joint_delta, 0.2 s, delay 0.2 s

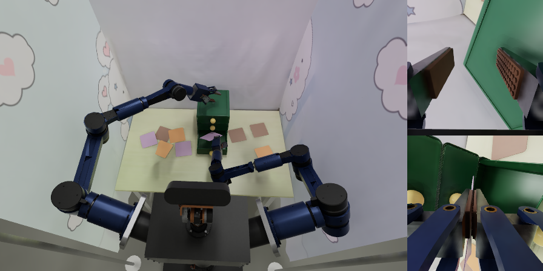R joints 157 -88 89 11 -91 10, 499 -68 145, 82 -5 -57, -56 -20 -80, 1. L joints -6 75 -51 -118 33 108, 680 -49 286, 38 -66 -64, -31 56 -76, 46. Camera -187 -29 1282, 52 3 -85, 4 -100 -1

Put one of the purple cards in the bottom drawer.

R499502484503521495499 L500500500500500500499
